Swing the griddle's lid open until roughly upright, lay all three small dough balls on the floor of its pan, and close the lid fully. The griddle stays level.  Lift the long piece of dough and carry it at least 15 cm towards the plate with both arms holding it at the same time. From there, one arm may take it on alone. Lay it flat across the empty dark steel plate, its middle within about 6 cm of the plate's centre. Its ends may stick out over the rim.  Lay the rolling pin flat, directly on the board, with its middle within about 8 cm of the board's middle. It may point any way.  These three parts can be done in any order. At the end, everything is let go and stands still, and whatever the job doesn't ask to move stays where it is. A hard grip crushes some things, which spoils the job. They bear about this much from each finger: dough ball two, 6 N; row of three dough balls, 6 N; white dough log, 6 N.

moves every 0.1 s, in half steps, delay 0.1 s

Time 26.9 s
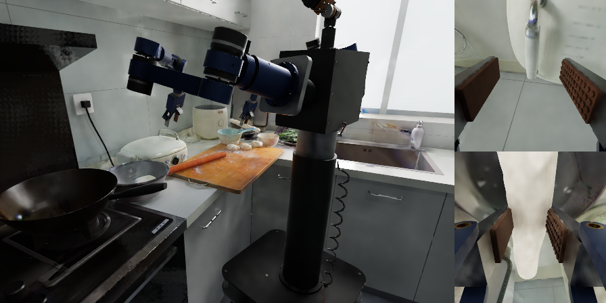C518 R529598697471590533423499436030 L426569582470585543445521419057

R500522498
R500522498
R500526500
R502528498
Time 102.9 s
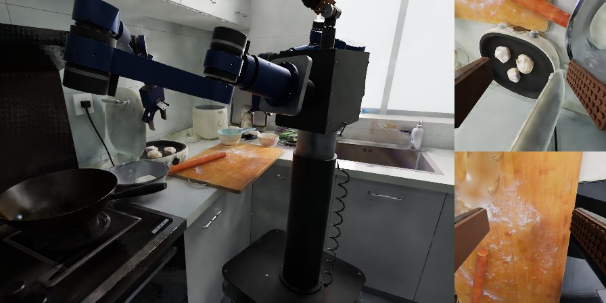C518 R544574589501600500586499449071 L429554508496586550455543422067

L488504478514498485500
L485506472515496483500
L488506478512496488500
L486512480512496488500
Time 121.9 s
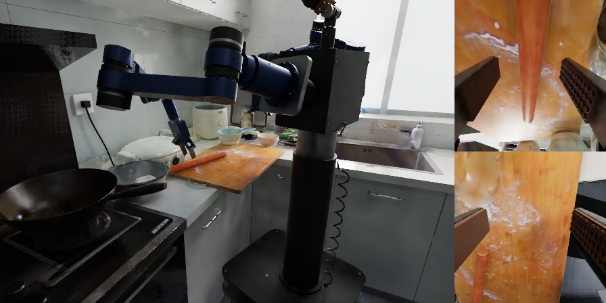C518 R544574589501600500586499449071 L458600535524594523431500573057

L510526508500502500500
L507516503
L507514503
L507522507
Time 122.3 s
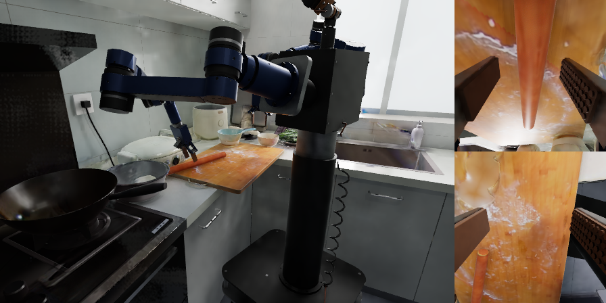C518 R544574589501600500586499449071 L459604537524594523432500573057

L510526508
L512526508
L512526508
L510524508500502500500
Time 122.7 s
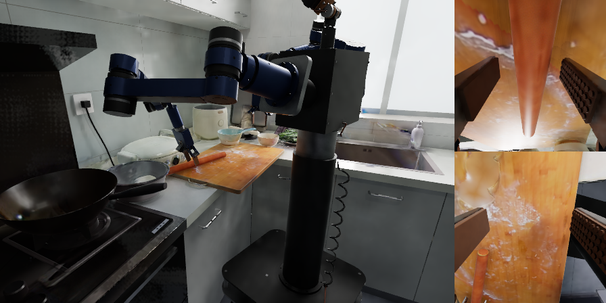C518 R544574589501600500586499449071 L461609538524594523432500573057

L505514505
L502504502500500500472
L502502500500500500472
L500502500500500500481
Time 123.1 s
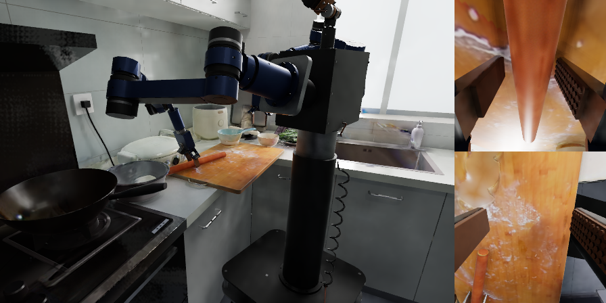C518 R544574589501600500586499449071 L462611539525594523432500574033

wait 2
L500500500500500500495
L500500500500500500505
hold
L518488507
L533478512
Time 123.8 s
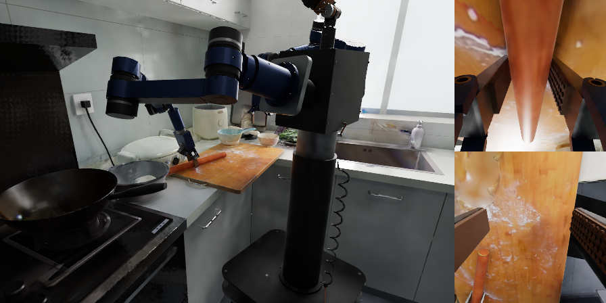C518 R544574589501600500586499449071 L462611540524594523432499573034

L549466522
L560458528
L564454531
L564454531
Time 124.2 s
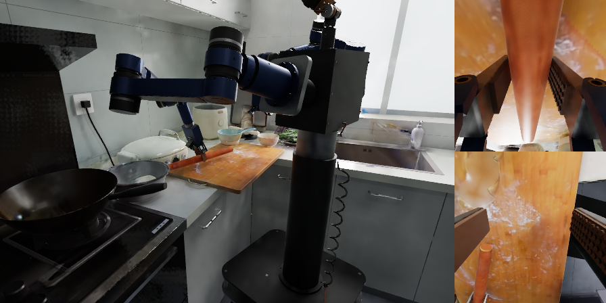C518 R544574589501600500586499449071 L474602545525594523432500573034

L567452533
L569452532
L540472519
L511490506
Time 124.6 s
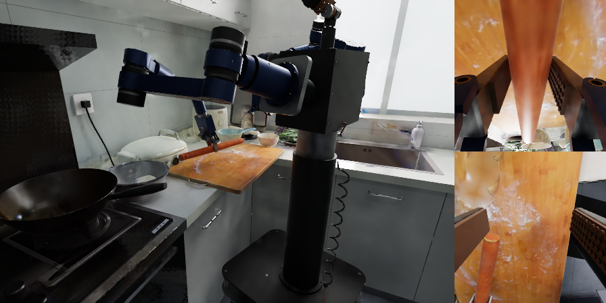C518 R544574589501600500586499449071 L487594550525594523433500574034

hold
hold
L519504517
L565512547500496500500
L605514565
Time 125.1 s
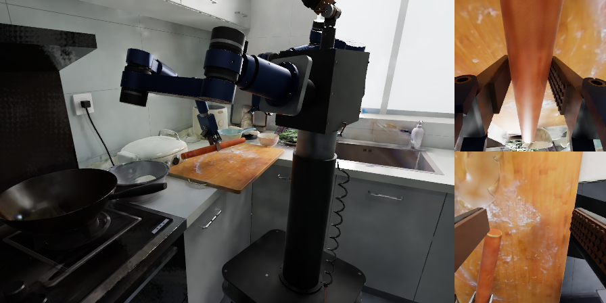C518 R544574589501600500586499449071 L492595555524594524431499572034

L596512550500498500500
L544506521
L511500504
hold
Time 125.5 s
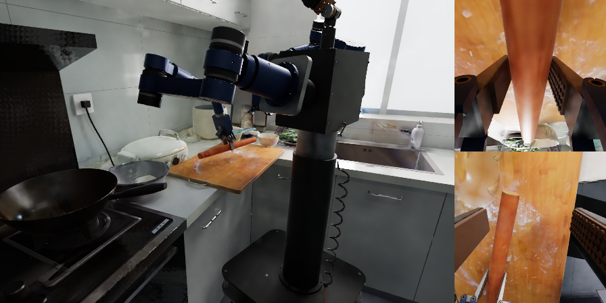C518 R544574589501600500586499449071 L505596561524594523430500571034

hold
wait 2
L500512500
L500524500
L500530500
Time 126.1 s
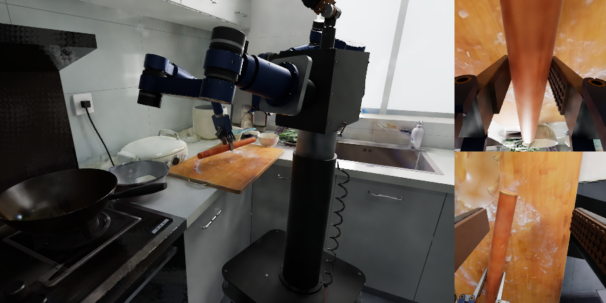C518 R544574589501600500586499449071 L504598561524594524430500571034

L500528500
L500524498
L502524498
L500526500
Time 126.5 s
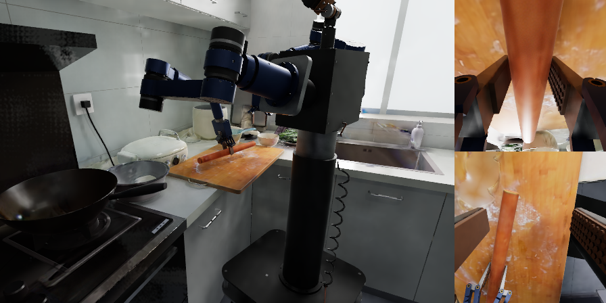C518 R544574589501600500586499449071 L504604561524594524430500571034

L500528500
L502530500
L502524498
L500512498500502500532
